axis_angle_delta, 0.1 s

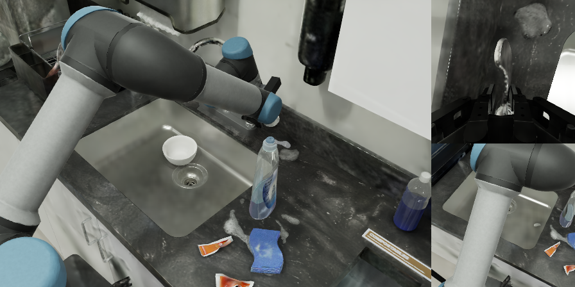R 797 158 60, 31 -12 -94, -94 -21 -28, 21. Camera -64 -488 903, 54 52 -66, 70 -71 0

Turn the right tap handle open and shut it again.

position: 0.6 0.1 0.4; rotation: -0.28 -0.04 0.96 4.0; gripper: 2.1
